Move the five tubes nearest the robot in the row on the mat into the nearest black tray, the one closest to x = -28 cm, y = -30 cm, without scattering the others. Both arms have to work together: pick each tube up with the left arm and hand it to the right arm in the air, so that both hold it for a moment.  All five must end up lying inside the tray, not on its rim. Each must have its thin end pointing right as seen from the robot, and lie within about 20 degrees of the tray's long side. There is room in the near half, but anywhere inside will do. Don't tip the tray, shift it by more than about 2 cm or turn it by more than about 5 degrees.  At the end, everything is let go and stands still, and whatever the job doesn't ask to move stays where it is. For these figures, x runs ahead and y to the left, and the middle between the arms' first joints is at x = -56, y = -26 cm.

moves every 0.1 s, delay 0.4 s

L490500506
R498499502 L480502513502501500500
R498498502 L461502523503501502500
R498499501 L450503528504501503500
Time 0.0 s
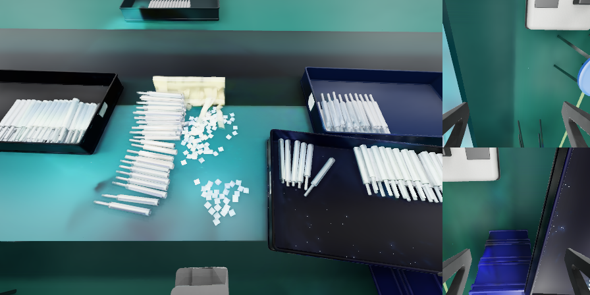C559 R592586231501600502499498600089e647499178 L498588228498600497504497400089e447499174

L442504533505502503500
R499499501 L442506533505502503500
L440508533506502504500
L442508532506503503500
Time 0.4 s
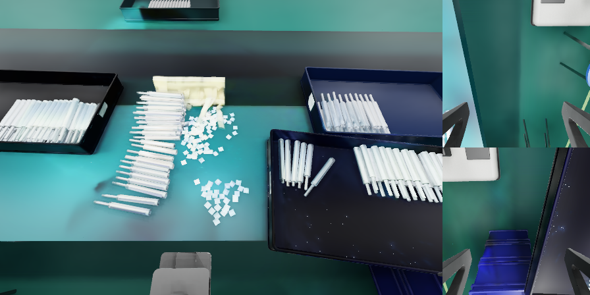C559 R592586231501600502499498600089e647499178 L486588236497600502501502400089e446497171

L443510532507504503500
L442512533507504504500
L444517532508504504500
L449520532509505503500
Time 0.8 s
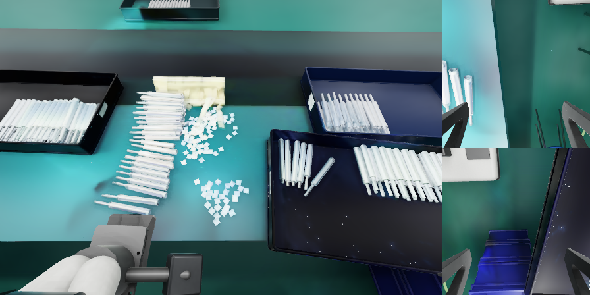C559 R592586231501600502499498600089e647499178 L466589247493599508498508400089e445496169

L460522525508505502500
L467523519507504502500
L480520513504503501500
L487517508
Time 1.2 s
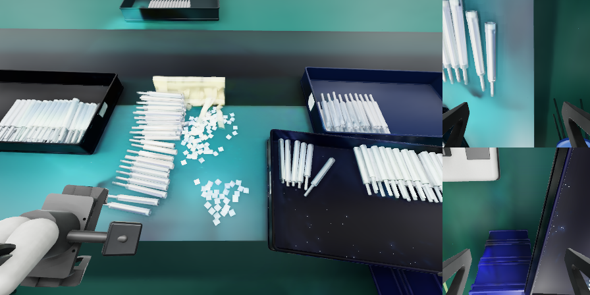C559 R592586231501600502499498600089e647499178 L442593261488597519492518402089e444500172

L496510505
L500505503
L502502501
L500502501
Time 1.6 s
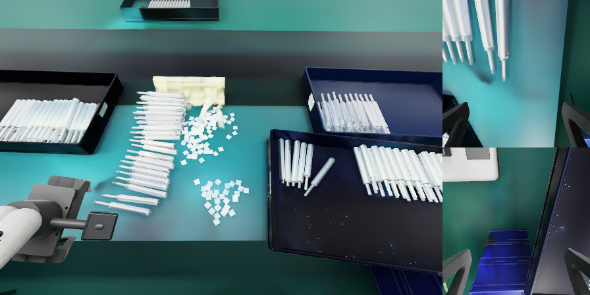C559 R592586231501600502499498600089e647499178 L428600268485595526488525404089e445508176

hold
hold
hold
hold
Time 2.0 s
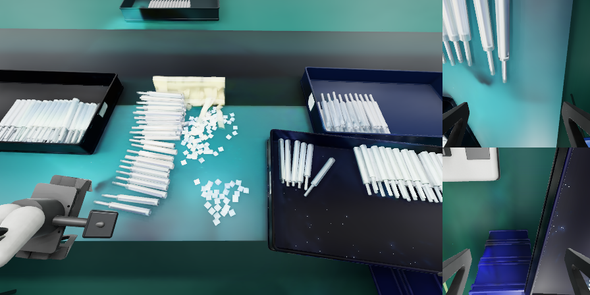C559 R592586231501600502499498600089e647499178 L428601269486595527488525404089e445509177

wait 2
L499503505499501500460
L498506509498502501460
L498514514496502501460
L500521515493503500460
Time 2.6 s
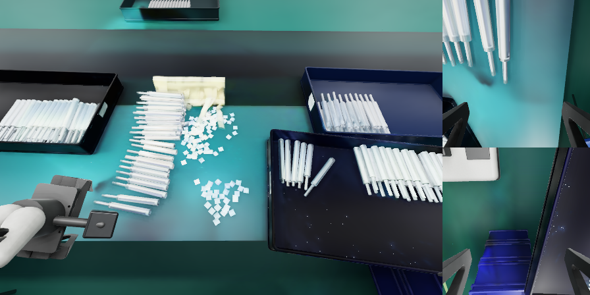C559 R592586231501600502499498600089e647499178 L428601269486595527487526404089e445510178

L502524511493503500476
L505524507494503500492
L505518504496502500500
L503513501
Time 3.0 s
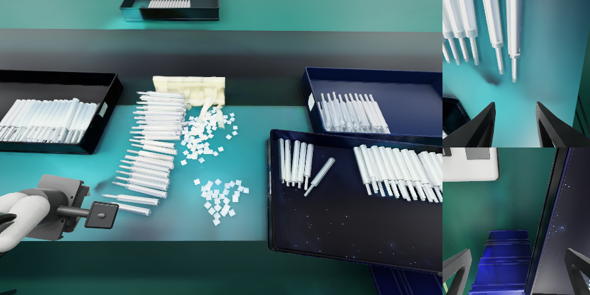C559 R592586231501600502499498600089e647499178 L425604274485595526484524404030e447514182

L502506499
L500502499
hold
hold
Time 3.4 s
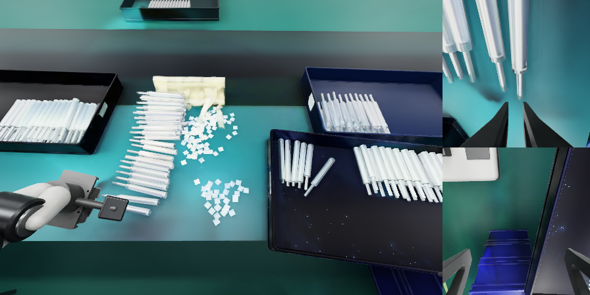C559 R592586231501600502499498600089e647499178 L426612278486597522481519404013e452522189

L500508497
L499515496499499500500
L500518497
L502516499
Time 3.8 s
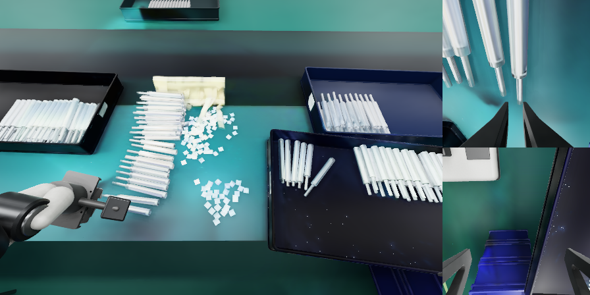C559 R592586231501600502499498600089e647499178 L426612278486597521481518404013e452523190

L503509503
L503506504
L503506502
L503505500
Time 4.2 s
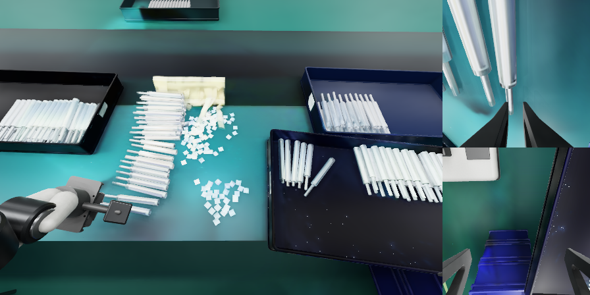C559 R592586231501600502499498600089e647499178 L425618276485597519482516403013e454526191

L501502501
hold
hold
hold
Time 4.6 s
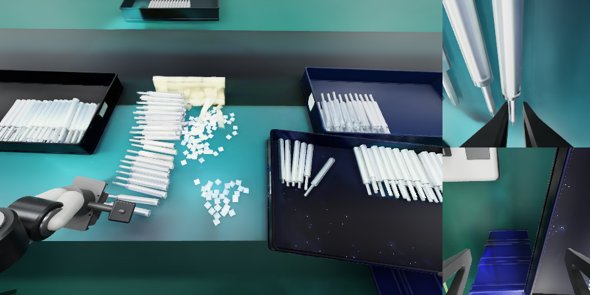C559 R592586231501600502499498600089e647499178 L426620277485597519482516403013e455528192

hold
R499499501500500500460 L501500500500500500486
R498499501500500500460 L500500500500500500486
R494495504500500503470 L500500500500500500495
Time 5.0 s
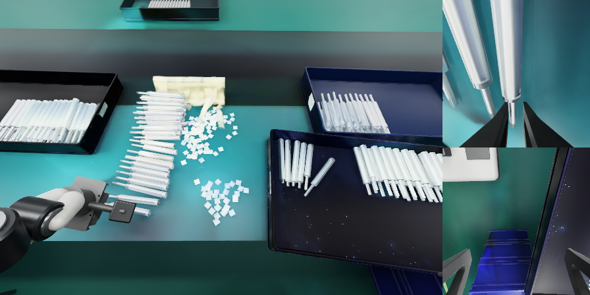C559 R592586231501600502499498600089e647499178 L426620277485597519482516403013e455528192

R489491507500499506491 L500500500500500500495
R484490512500499514500e500489497 L502488497500500499495
R481494512498499521500e501489494 L503476495
R484493521499501523500 L508463492498499489495
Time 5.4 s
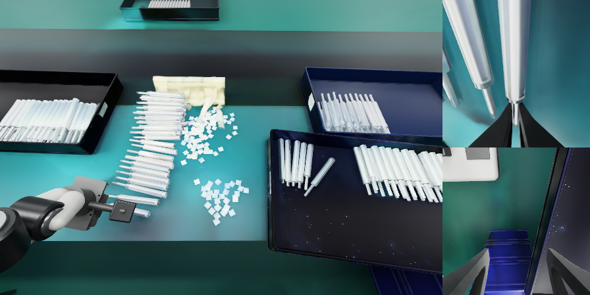C559 R592586232500600502500498600044e647499178 L426620277485597519482517403006e455528192

R481491525501501523500 L510453492497497480495
R472496521499500525500 L522455492496498474495
R469499520497500526500 L532463491495498472495
R466497526498500525500 L545473490495499471495
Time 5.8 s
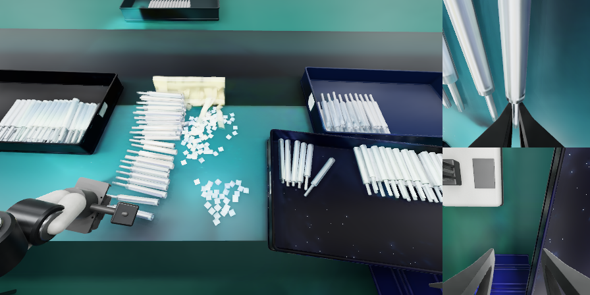C559 R583582236477597500497500600045e648497178 L430616275491598519481517403006e453525189

R458496524499499526500 L550477489495499471495
R454497524499499527500 L554482488494499471495
R455498524498499527500 L560487488494500470495
R453498523498499527500 L566494487493500470495
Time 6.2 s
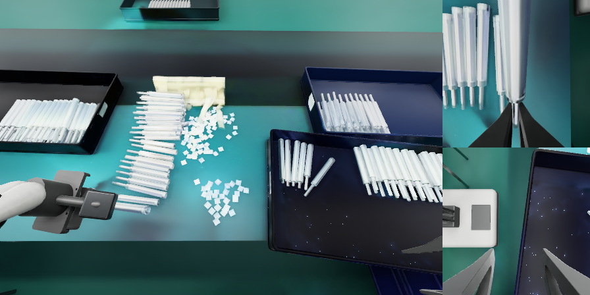C559 R571579247442581499498500600045e648504181 L444599273532594515492518402006e449519186

R450496520498498527500 L570496488493500470495
R448496517498498527500 L571497490494500470495
R448497516498497527500 L572498492494500470495
R449497513498498527500 L572500492493501470495
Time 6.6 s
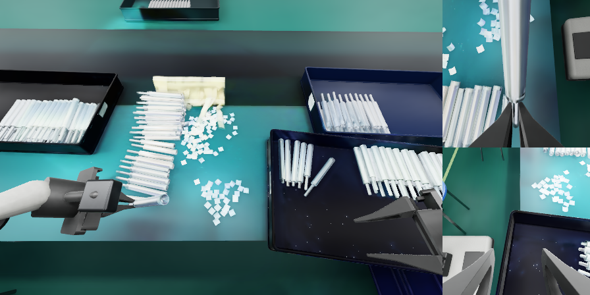C559 R554577258417555498497499600045e643520189 L467592270567573511501514401006e448521184

R449497511497498527500 L572500493493501469495
R453497506498498521500 L562501495495501477495
R457497504499499514500 L553501496497501485495
R468496501500499507500 L536497500499500492495
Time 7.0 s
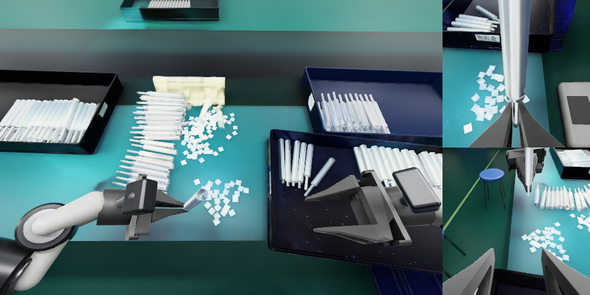C559 R535575265403522495495499600045e632539195 L494590268591540509506507400006e451530184

R478497501 L525496503500499497495
R490499501 L512498502
R498502502 L505499500
R500502502 L501498501
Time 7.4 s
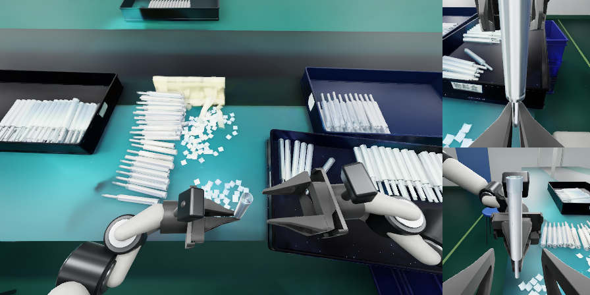C559 R518574266400501493493501600045e619552198 L516591266598518506506501400006e456540185

R500502502
R500502501
hold
hold
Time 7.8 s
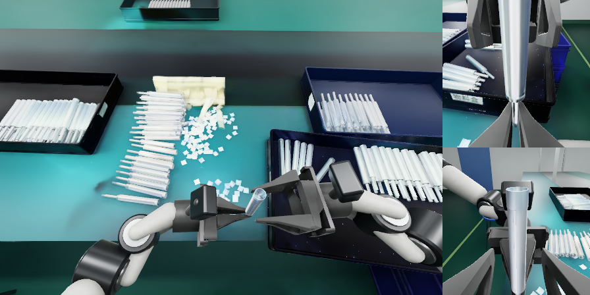C559 R516574266400500492492500600045e617553199 L518591267598517507507500400006e456541186

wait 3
R500500500500500500460
R500500500500500500460
R500500500500500500469
R500500500500500500486
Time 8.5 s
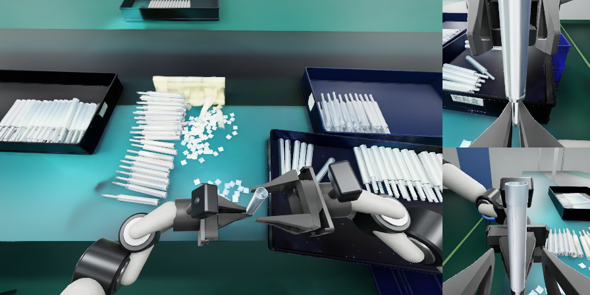C559 R516574267400500493493500600045e616553199 L518591267598517506507500400006e456541186

R500500500500500500486
R500500501500500500486
hold
hold
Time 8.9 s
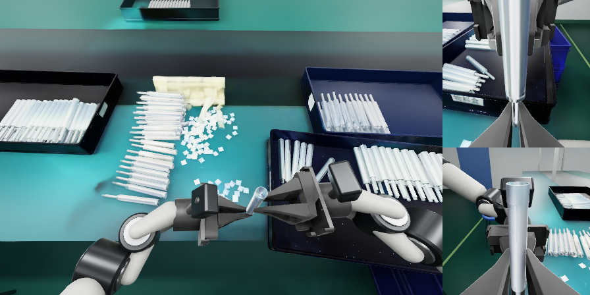C559 R516574267400500493493500600014e616553199 L518591267598518507507500400006e456541186

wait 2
L499500499500500500514
L498500499500500500514
R512501500500500496490 L488500499500501503512
R522499500500500492490 L478500500500500507500
R539501501500502483490 L460500502502500516500
R549500502500503476490 L449500504503500524500
R558501501500502472490 L442500506504499528500
R563502501500502471490 L438500509505499529500
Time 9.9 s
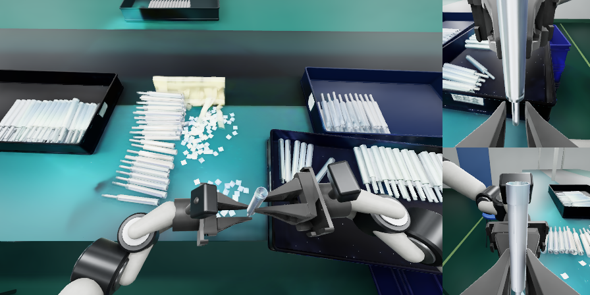C559 R518575267400503492492501600014e618551199 L517590267598519507507501400018e455539186

R567505500500503470490 L435503510504499529500
R567507498501502470490 L435505511504499528500
R567510497501502470490 L433507513504498528500
R566511496500501470490 L434508513504498529500
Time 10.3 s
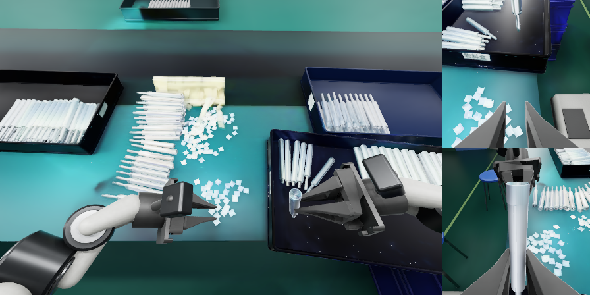C559 R537577267407536495496504600014e632536197 L498592267587550506503506400018e450528184

R563514496499501470490 L437507515505498528500
R560515496499502471490 L438507516506499528500
R554518495499502471490 L442511516505498528500
R550521495499501471490 L448514516505498528500
